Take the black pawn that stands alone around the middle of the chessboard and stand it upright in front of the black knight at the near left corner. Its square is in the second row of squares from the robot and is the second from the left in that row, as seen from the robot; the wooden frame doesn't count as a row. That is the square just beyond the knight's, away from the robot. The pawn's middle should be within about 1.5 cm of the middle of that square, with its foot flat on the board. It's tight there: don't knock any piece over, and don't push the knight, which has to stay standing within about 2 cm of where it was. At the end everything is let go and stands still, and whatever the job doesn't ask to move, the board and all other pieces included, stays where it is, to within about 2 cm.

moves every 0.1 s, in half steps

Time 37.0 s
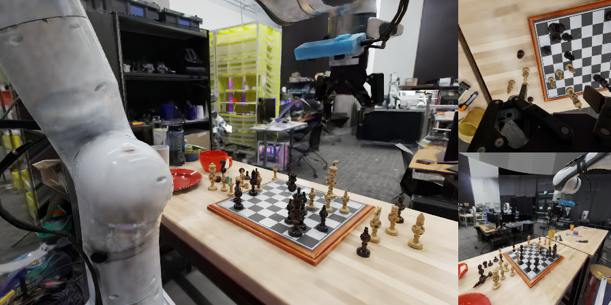C514 R568523388506600507449497586084e457449330

R494512513498496500492
R487522525498492502492
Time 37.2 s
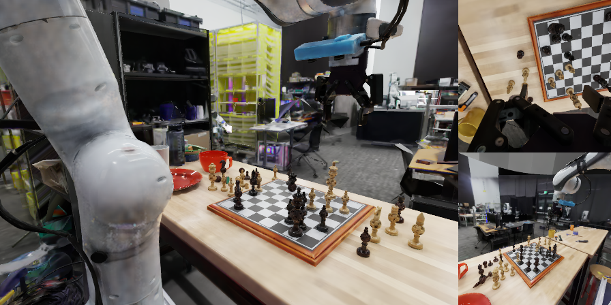C514 R567523388505600507449497586079e457449330

R478542544496488501486
R474556557496486501493
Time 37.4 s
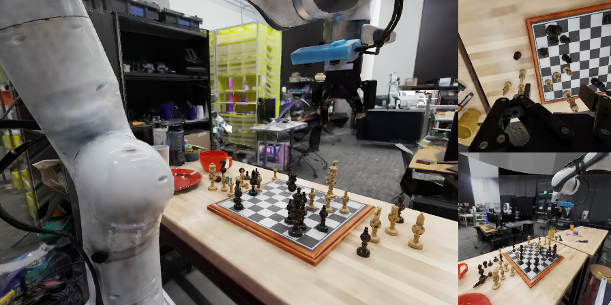C514 R565526391504600506446497584070e458449330

R482550548498488500495
R482556548498490500493
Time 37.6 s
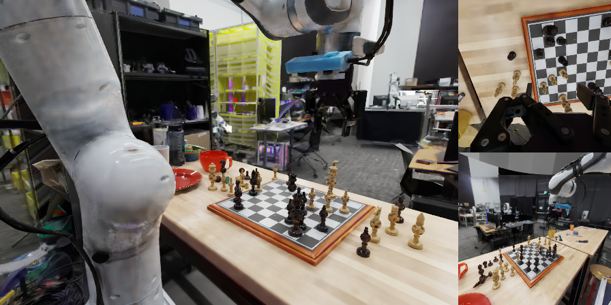C514 R563530395503600505443498582067e459449331

R482560546498492500492
R482560546498492500494
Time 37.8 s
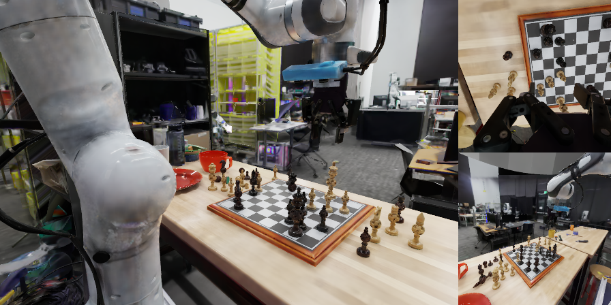C514 R562535398503600504441499581060e460449333

R480568548498492500492
R480574548498492502492
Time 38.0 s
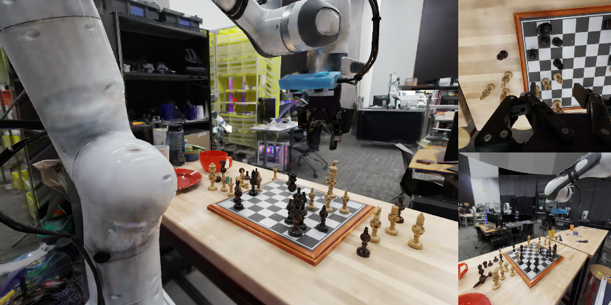C514 R560540401502600503439499579055e462449334

R482570544500494502494
R484574542500494502492
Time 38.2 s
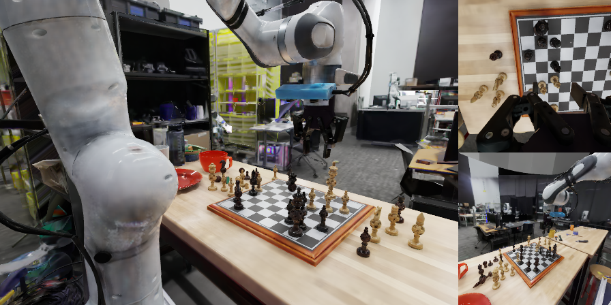C514 R558545404502600502437499577051e463449336

R485576540500494500492
R485574536500494500495
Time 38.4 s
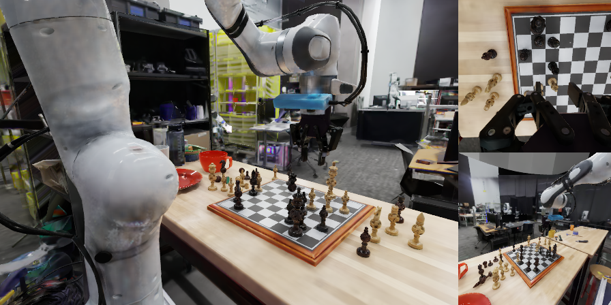C514 R557551407501600501435500576044e465449338

R488568533500494500492
R491558525500494500492
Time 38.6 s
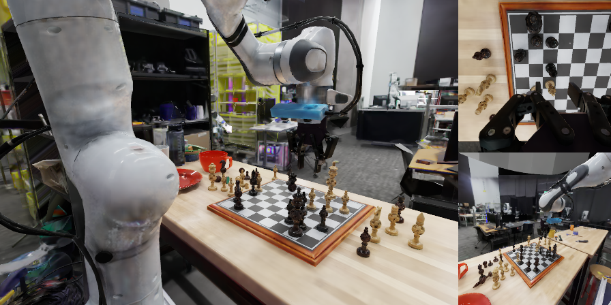C514 R556557409501600501434500575040e467449340

R493548519500496500493
R496538516500496500500
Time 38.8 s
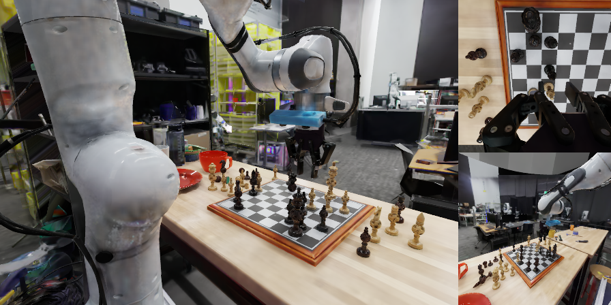C514 R556560410501600500433500574036e469449341

R498528514
R498522512
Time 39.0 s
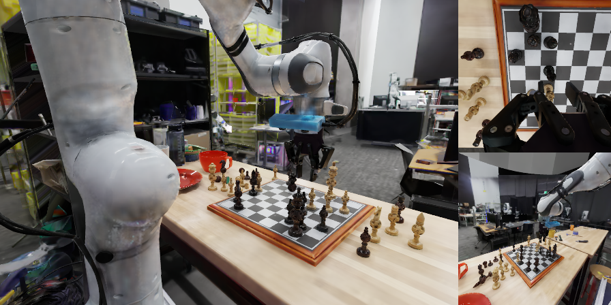C514 R555563411500600500432500574036e470450343

R501518510
R499518508
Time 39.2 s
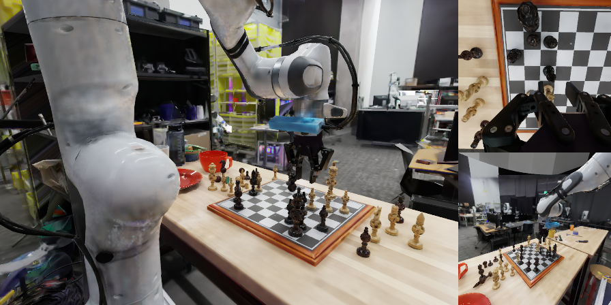C514 R555564411500600500432500573036e470450343

R499518508
R499520508
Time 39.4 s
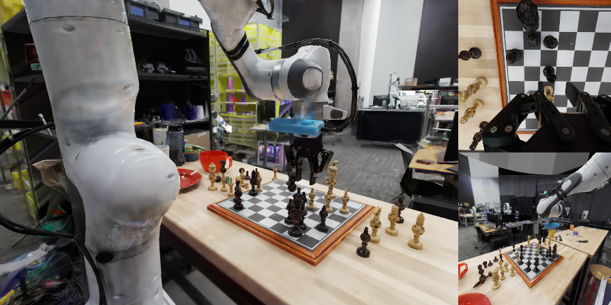C514 R555565411500600500432500573036e471450344

R499516508
R499510508
